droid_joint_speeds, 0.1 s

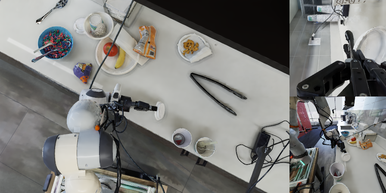R joints 10 22 5 -137 -80 88 69, 443 -152 82, 8 -99 -7, -1 7 -100, 5. Camera 230 -147 1392, 19 4 -98, 23 -97 1

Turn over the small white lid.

[0.03, -0.03, -0.03, -0.02, 0.01, 0.05, -0.01, 0.78]
